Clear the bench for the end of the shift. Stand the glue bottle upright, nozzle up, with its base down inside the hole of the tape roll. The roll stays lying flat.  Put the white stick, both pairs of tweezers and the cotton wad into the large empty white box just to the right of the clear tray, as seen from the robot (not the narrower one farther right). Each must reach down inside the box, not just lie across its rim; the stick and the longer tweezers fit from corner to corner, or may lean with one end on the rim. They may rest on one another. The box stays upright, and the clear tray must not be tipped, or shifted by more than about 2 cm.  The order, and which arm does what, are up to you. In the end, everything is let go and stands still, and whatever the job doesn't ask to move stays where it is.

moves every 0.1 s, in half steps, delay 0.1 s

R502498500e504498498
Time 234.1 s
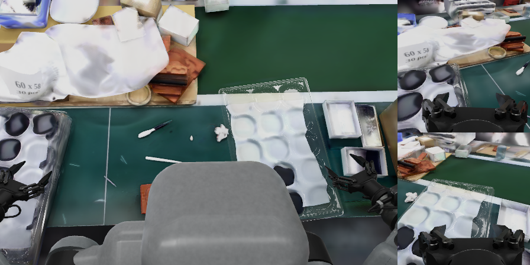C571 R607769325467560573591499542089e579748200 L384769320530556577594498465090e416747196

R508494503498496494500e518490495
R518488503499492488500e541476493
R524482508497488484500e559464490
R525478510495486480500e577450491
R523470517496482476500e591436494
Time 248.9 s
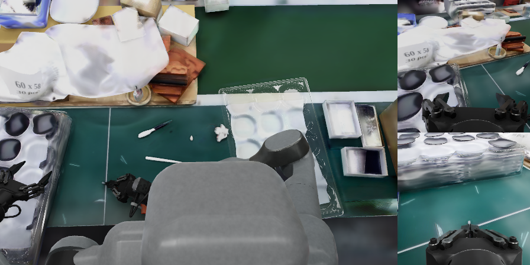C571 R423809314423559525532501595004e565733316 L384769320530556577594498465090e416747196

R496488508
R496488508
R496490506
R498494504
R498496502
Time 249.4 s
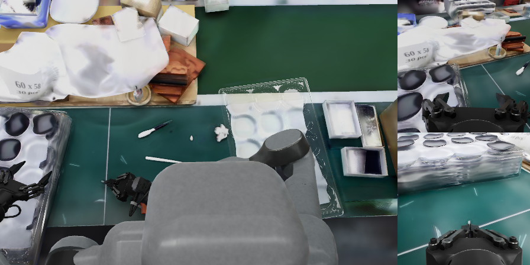C571 R422808315423558526532500595004e565732317 L384769320530556577594498465090e416747196

hold
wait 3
R508466503
R516432503
R561434520500506500500
R604452531498512498500
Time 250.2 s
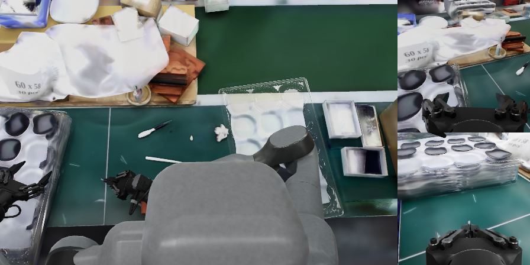C571 R426797316422557527533500594004e572728317 L384769320530556577594498465090e416747196

R636484539496516494500
R642496541496516494500e625464462
R646506541496516494500e623460452
R644506539496516496500
R644506537496516494500
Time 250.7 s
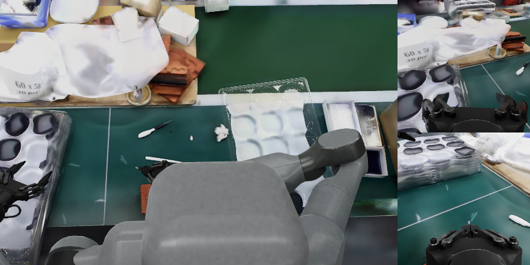C571 R456794324428560534544502590004e597719311 L384769320530556577594498465090e416747196

R646508535496518494500
R646504537496518494500
R648508535494516494500
R646504539496516494500
R648504539496518494500
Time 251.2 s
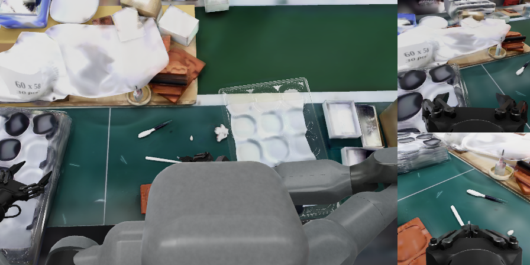C571 R490794333435564541555503583004e621704294 L384769320530556577594498465090e416747196

R646502537496518494500
R648504539496518494500
R648504539496518494500
R650504540496518494500
R648502537496518494500
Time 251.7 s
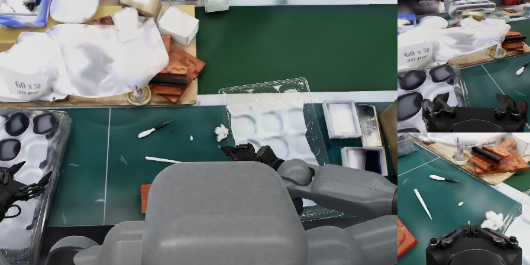C571 R524794342443567547566503575004e634690271 L384769320530556577594498465090e416747196

R648500539498518494500
R646500541498518496500
R648500539496518496500
R648498539496518494500
R646498539498518494500
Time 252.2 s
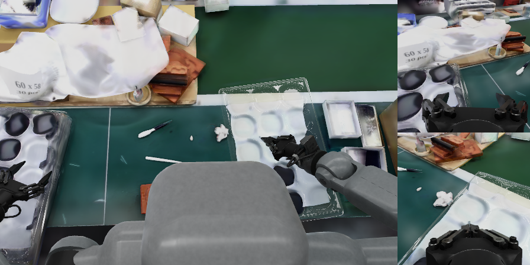C571 R559794351452571552575503566004e638682254 L384769320530556577594498465090e416747196

R642498537498516496500
R642500537496516496500
R644498539496518494500
R642498537498518494500
R640498535498516496500
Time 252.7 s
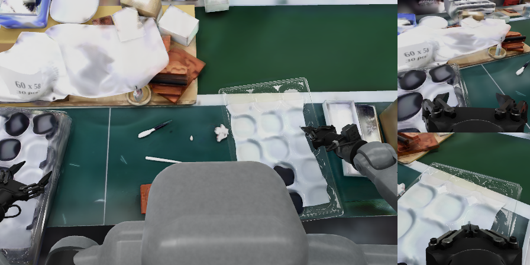C571 R597794361464574556585501553004e638680248 L384769320530556577594498465090e416747196

R640498535496516496500
R628508534496516496500
R610518531496514496500
R567542518498508498500
R532560506
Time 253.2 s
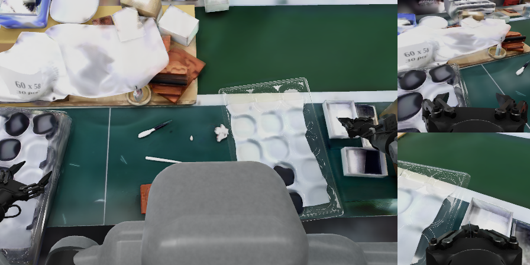C571 R624795369472576559590499543004e638681250 L384769320530556577594498465090e416747196

R507570490
R501564492
R499540492
R499520492
R502506496
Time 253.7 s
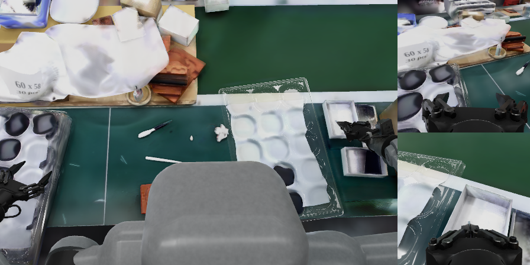C571 R626807370473576559590500543004e637684259 L384769320530556577594498465090e416747196

R500506496
R500506494
R500504494
R500504496
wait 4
R500500500500500500514
R500500500500500500513
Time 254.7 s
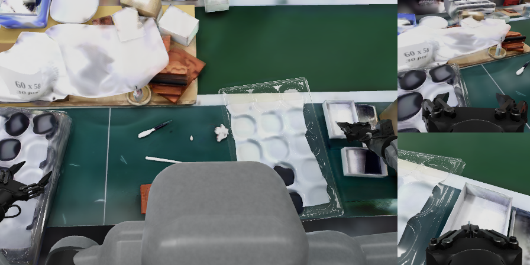C571 R627807369473576558590500543005e637684259 L384769320530556577594498465090e416747196

R500500500500500500510
hold
hold
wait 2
R498466500
R496434500
